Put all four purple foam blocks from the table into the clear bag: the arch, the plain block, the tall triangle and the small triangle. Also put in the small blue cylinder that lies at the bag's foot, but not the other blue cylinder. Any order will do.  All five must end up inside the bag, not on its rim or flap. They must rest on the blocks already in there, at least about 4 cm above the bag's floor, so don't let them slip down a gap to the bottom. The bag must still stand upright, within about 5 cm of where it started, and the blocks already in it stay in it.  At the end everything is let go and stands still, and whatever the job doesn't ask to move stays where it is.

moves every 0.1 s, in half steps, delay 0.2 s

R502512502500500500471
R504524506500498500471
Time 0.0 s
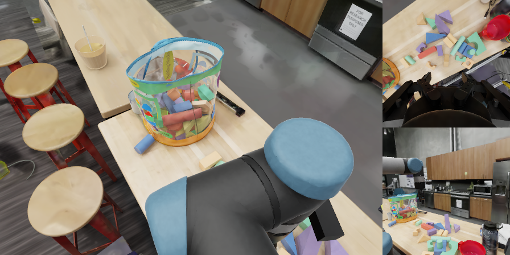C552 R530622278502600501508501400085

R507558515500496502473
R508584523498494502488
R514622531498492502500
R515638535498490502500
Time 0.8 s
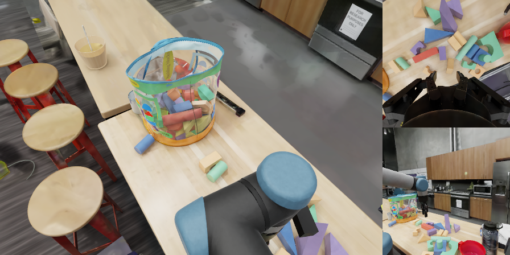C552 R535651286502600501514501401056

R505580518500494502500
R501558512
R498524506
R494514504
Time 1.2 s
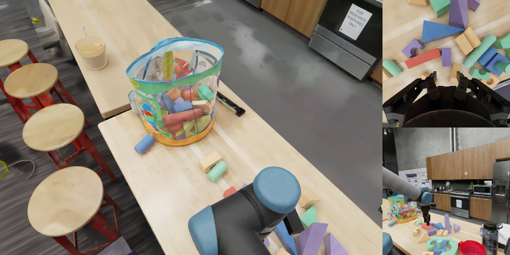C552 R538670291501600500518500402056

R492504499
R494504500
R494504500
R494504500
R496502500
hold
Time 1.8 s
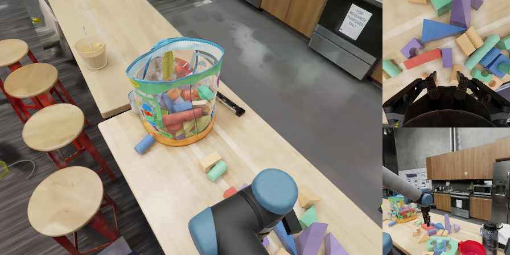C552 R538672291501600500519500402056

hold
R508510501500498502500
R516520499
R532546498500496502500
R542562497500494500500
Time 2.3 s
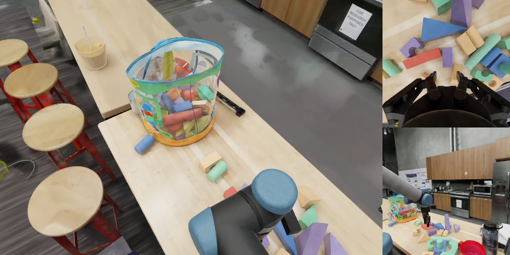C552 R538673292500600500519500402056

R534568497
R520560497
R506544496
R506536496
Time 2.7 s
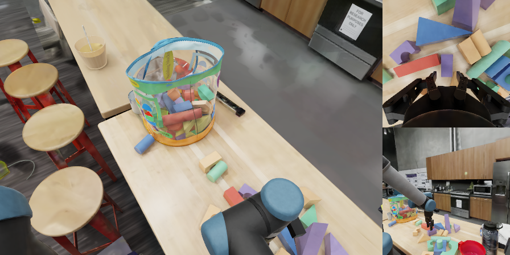C552 R543683292500600500523500403056

R504528494
R504530496
R502526494
R502524496
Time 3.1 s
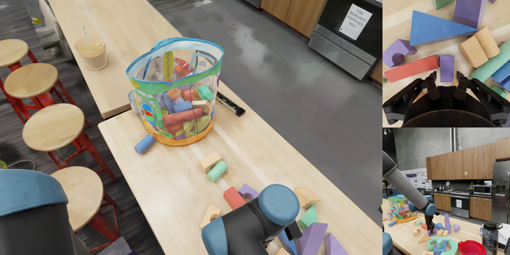C552 R544689292500600500523500403056

R502514496
R504508496
R502502496
R502500496
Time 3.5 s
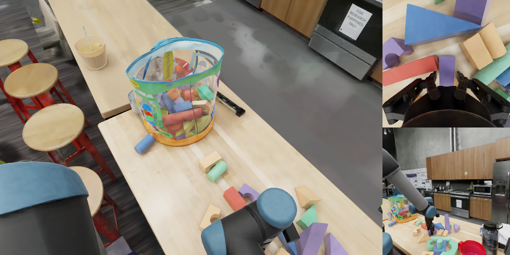C552 R544693292500600500523500403056

R502500496
R504500496
R504500498
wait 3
R502500500500502500460
R502498500500500500460
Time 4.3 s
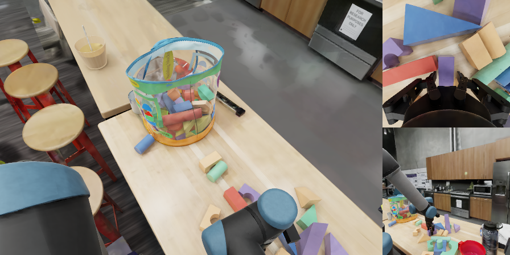C552 R544693291499600500523500403056

R500498500500500500460
R500498500500500500461
R500486500500502500471
R500472500500500500471
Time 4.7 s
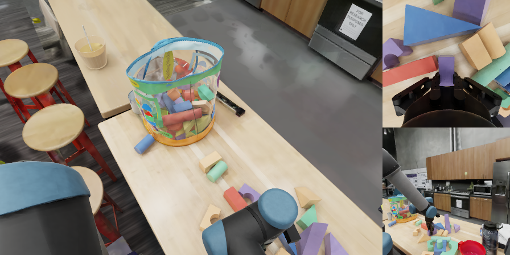C552 R544693291499600500522500403030

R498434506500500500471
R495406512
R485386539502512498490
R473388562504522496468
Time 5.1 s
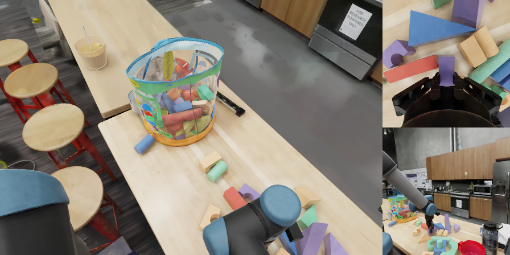C552 R544686292499600500522500402031

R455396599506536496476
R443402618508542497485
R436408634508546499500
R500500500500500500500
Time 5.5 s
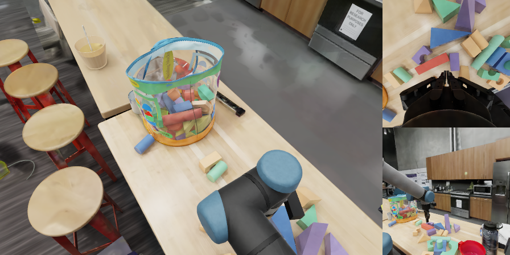C552 R539667303501600502506502400003

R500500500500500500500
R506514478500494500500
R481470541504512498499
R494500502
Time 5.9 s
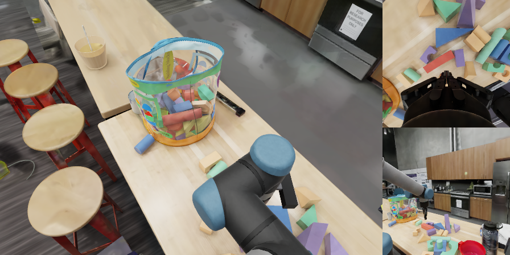C552 R537663309501600503497503400002

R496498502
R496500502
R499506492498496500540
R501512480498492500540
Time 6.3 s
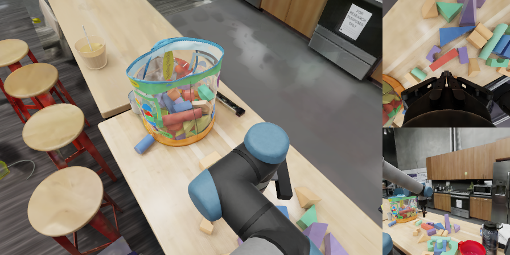C552 R536661312502600504494504400002

R506528448496482502540
R512540425496476502540
R515548407494472502528
R517548407496472502516
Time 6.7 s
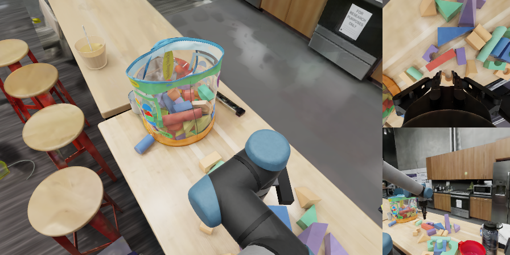C552 R536664307501600503501503400035

R511536429496478502500
R508526448498484500500
R504510478498494500500
R503504488
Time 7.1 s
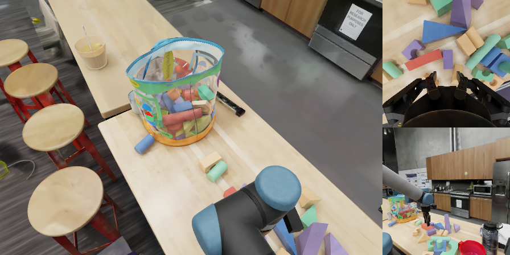C552 R538672292500600500517500401057

hold
hold
hold
R510510501
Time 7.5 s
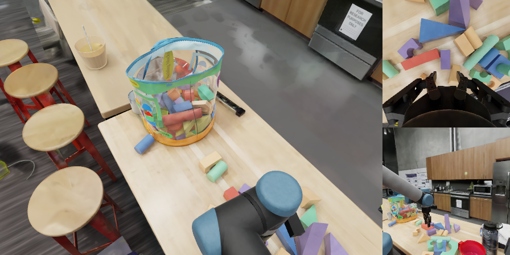C552 R539673290500600499519500402057

R518520501500498500500
R530546502502496500500
R536564503
R526570502
R512560501
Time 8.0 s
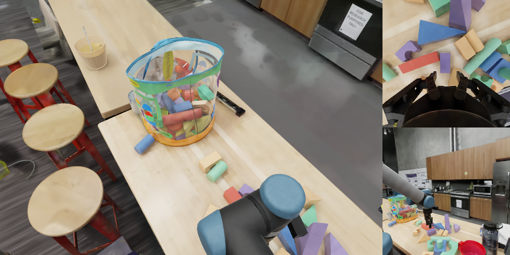C552 R542678290500600500520500402057

R502544500
R500536500
R500530500
R498530500
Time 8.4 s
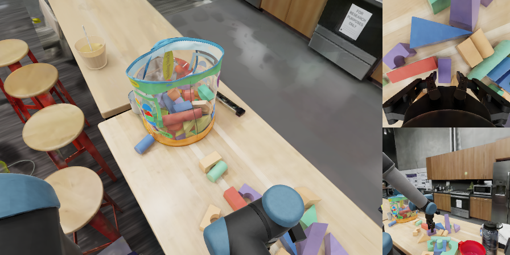C552 R545687291500600500521500402057

R498526500
R498524500
R498514500
R498510500
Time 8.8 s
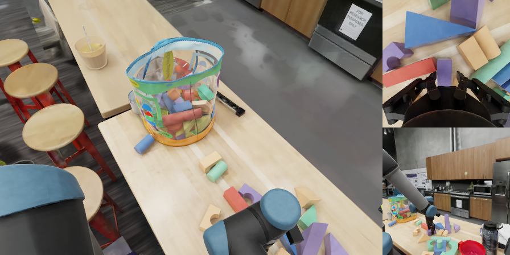C552 R545692291500600500521500402057

hold
hold
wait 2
R500502500500500500460
R500500500500500500460
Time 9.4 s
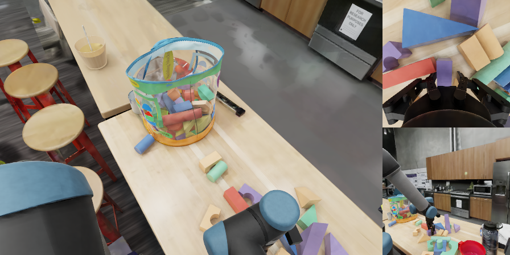C552 R545693291500600500521500402057

R500498500500500500460
R498498500500500500461
R500486500500500500471
R500472500500500498471
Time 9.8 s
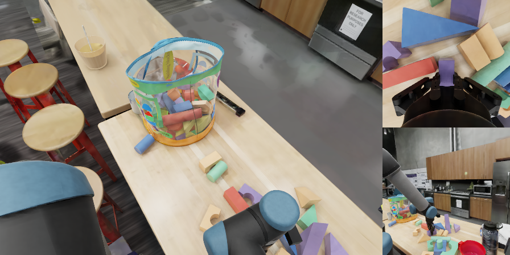C552 R545693291500600500521500402030

R500434506500498498471
R497404512
R485384541502510498490
R473386564504524496490
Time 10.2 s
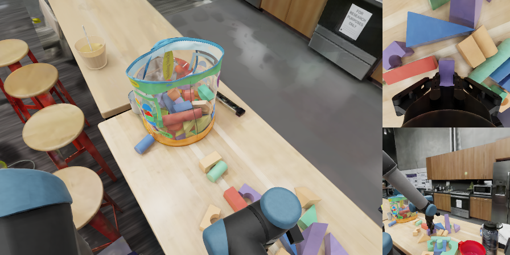C552 R544687291500600500521500402030

R455394599506538496490
R447400616508542497490
R438406632508546497490
R438406632510546497490
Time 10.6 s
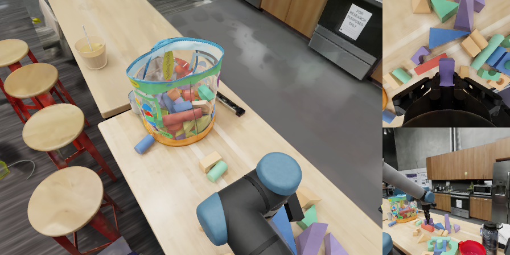C552 R539668303501600502505502400030

R436408632510546499490
R436408632510544499490
R436410632510544501490
R436410630510544501490
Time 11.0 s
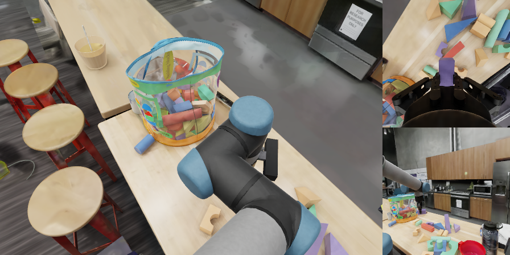C552 R529652326504600507476508403030

R436412630510544501490
R436410630510544501490
R434412630510544503490
R434410630510546503490
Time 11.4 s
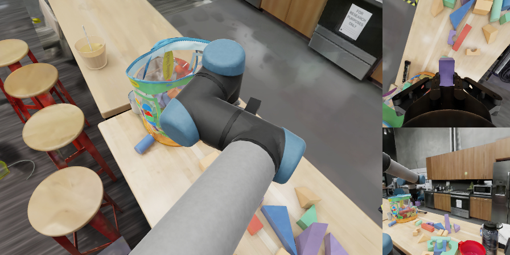C552 R518636349506599512450513415030

R434414632512550505490
R434416634514552505490
R432428635514552505490
R428434639514550505490
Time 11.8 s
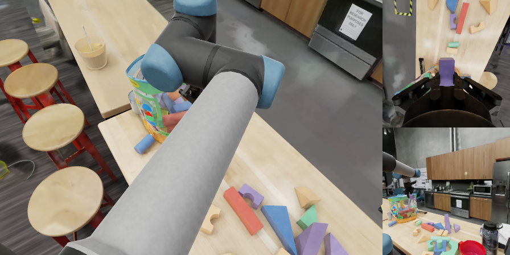C552 R508620372508598517426517435030

R425454643512544505490
R425468647512538505490
R425502649512542507490
R429524647513550509490
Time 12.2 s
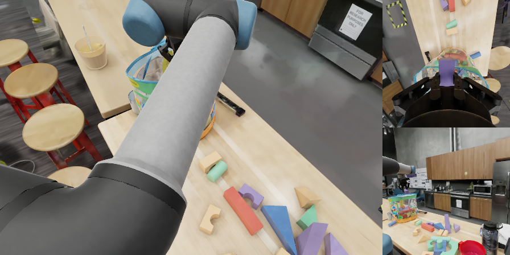C552 R496609397511597522410519462030

R445556622510536507490
R461568597506516502490
R480564555
R490546533
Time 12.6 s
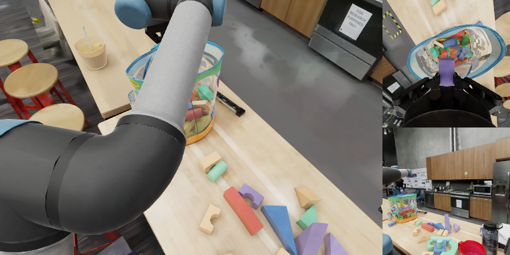C552 R486614421513596525402517487030

R495522512
R494510506
R492502501
R492502501
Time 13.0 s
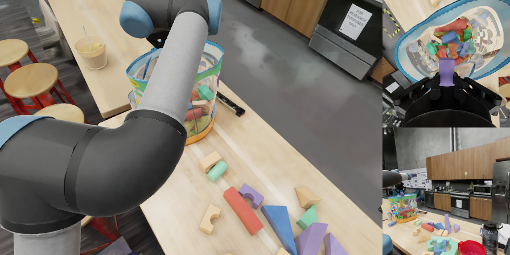C552 R485622427513596526402517487030

R492500501
R492500501
R494500502
hold
hold
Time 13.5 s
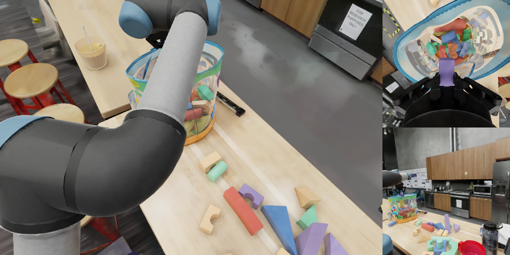C552 R485622427513596526402517487030

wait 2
R504510504
R506522506
R515554517500496500490
R522578524500494500490
R532614534500492502490
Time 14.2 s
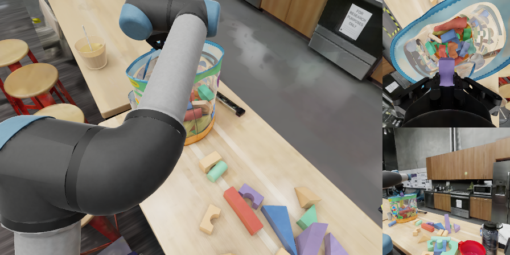C552 R484624428513596526402517486030

R535630539498494502490
R531626536
R526608530
R521574520
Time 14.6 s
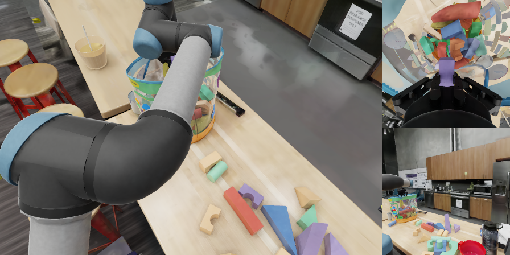C552 R488644434511596526403517482030

R519556511
R516534505
R514528505
R514516503
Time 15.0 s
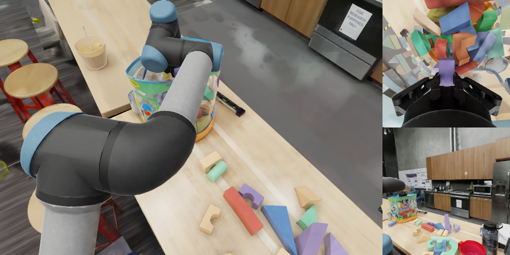C552 R490656438511596526403517481030

R512508501
R512500499
R512500499
R508500499
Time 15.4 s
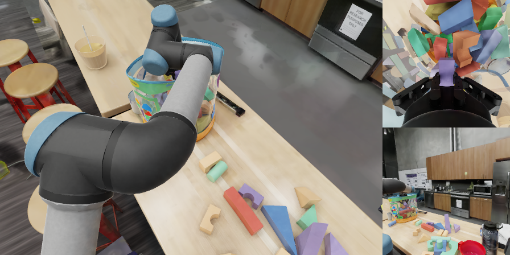C552 R490659438511596526403516481030

R504500498
hold
hold
hold
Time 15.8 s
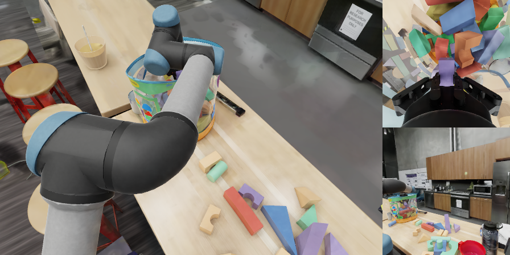C552 R491659438511596526403516482030

hold
R500498500502500500527
R500498500502500500527
R500496500500500500527
R500494500500500500519
R500484496500500500507
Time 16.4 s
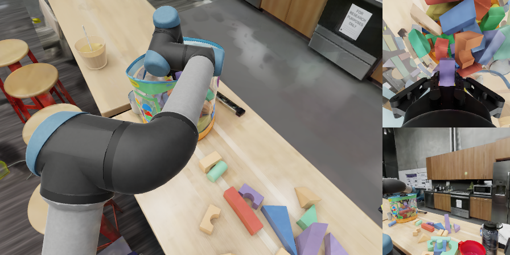C552 R491660438511596526403516482044

R496478494
R493440483
R490412477
R485372465
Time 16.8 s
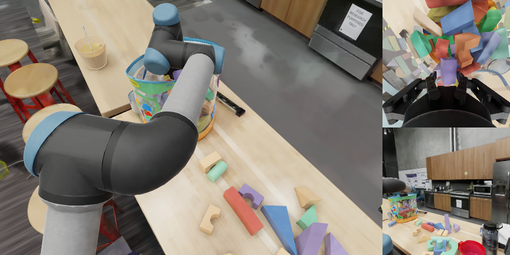C552 R491657437511596526403516482056

R481354460
R470346448
R460350441
R440374419
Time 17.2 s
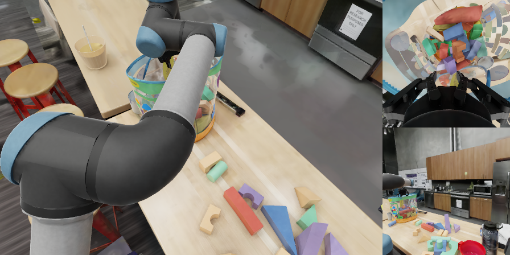C552 R490636431511596526403516482056

R425396404500502500500
R406436385498504500500
R399458378496506500500
R393484372496506500500
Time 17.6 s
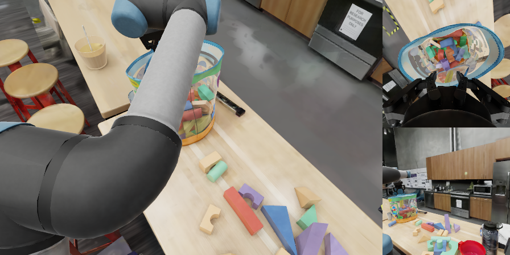C552 R481616417511596526403516483056

R393490372
R397512374498506500500
R399528376496506500500
R413560397496508500500
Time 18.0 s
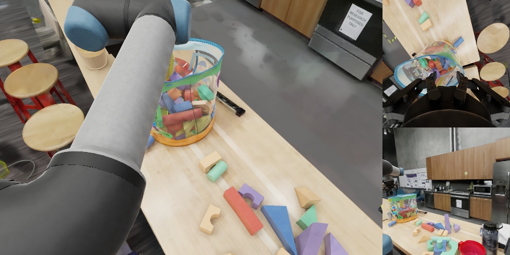C552 R463613394512597523402515487056

R426582414496506500500
R452616446496506500500
R465636463496506500500
R485652489
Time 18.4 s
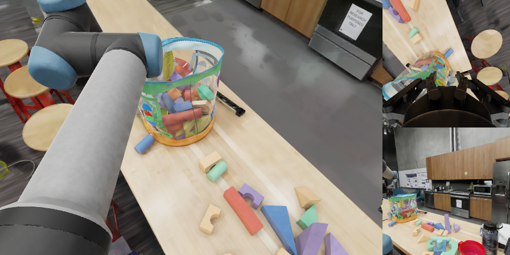C552 R450625377513597520402515491056

R492658499498504500500
R499642508496504500500
R501626508496506500500
R502586506
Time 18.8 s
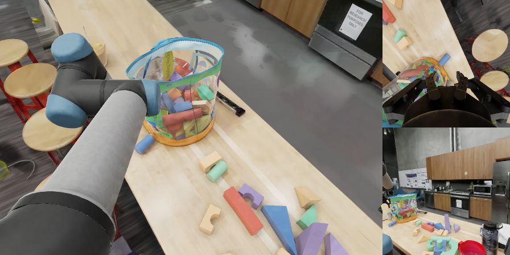C552 R448651374514597518401515494056

R502562504
R500528500
R500516500
R500506498
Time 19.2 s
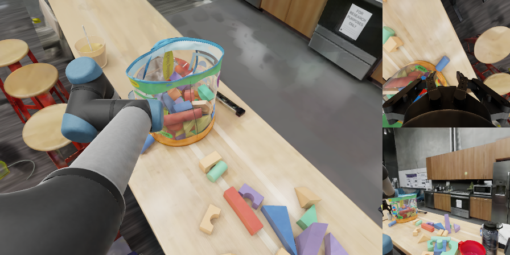C552 R448665375514598517401515496056

R500506500
R500504500
hold
hold
hold
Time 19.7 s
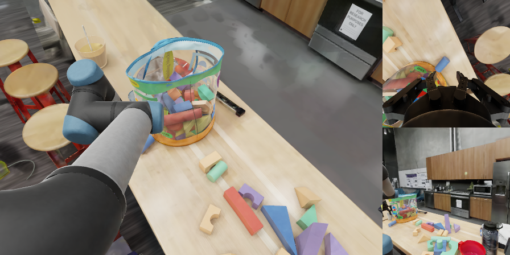C552 R448666375514598516401515496056

R502506500500506502500
R506510502502514504500
R514524505503532510500
R522534506505546516500
R528550506506566523500
R532556506508576525500
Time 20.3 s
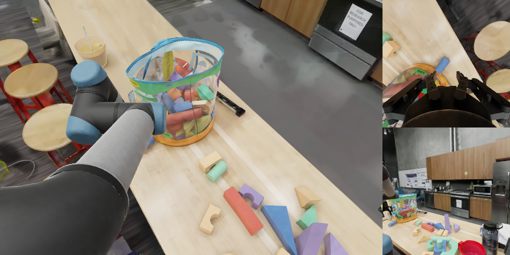C552 R450669376513598516401511508056

R527558508506572523500
R525556508505560520500
R517558509501532512500
R513564509500516506500
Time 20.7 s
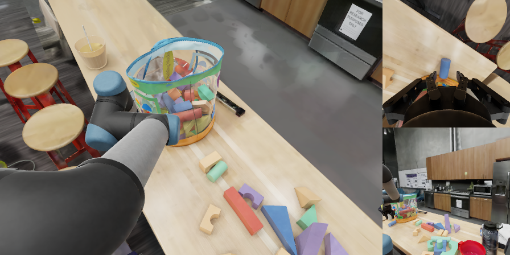C552 R455678377506598516413497549056

R508560507
R504554506
R502542504
R502536504
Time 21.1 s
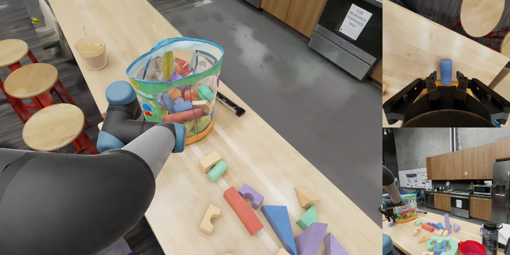C552 R457688379504599516419493558056

R502520502
R500510500
hold
hold
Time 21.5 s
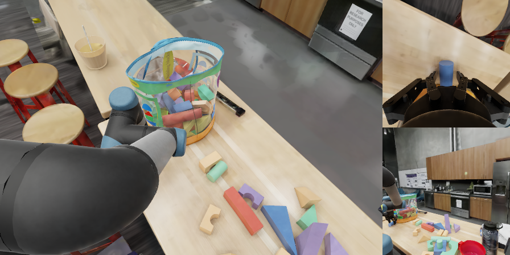C552 R457693380504599516419494559056

R500502498500500500460
R500500498500500500460
R500500500500500500460
R500498500500500500461
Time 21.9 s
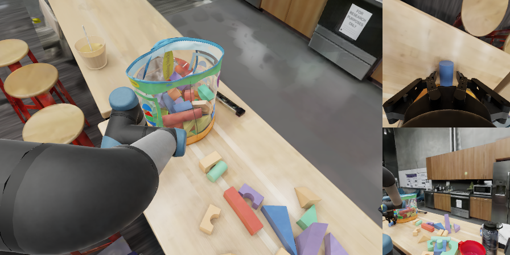C552 R457693380504599516419494559047

R500486498500500500471
R498474496500500500471
R499438490500500500471
R497408486
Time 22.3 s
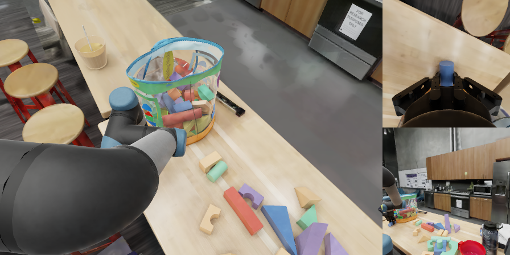C552 R457693379504599516419494559030

R493366481502496496490
R491346481502494494490
R488332479501492490490
R486332479501490488490
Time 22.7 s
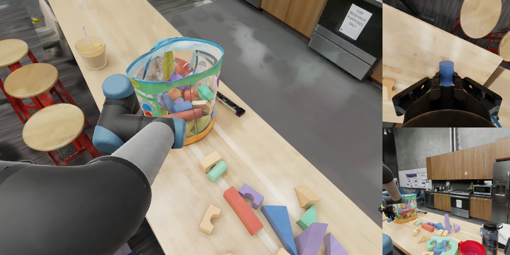C552 R457677376504599515419495558030

R484330479501488486490
R484330479501488486490
R483330481501488486490
R485330485501488486490
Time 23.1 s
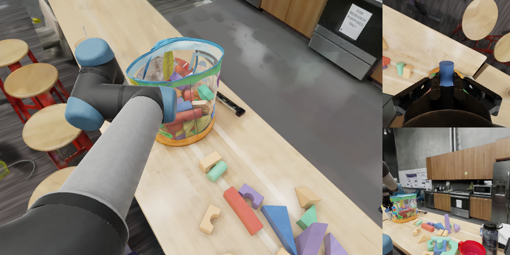C552 R455648373511598515415501553030

R498344506499486484490
R508356527499486484490
R528390560499486484490
R538418581499488484490
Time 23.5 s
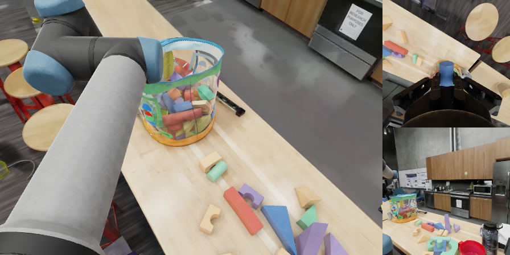C552 R455620372519597516412509547030

R554460610497488484490
R565484627497488484490
R576508640497488486490
R578518642497490486490
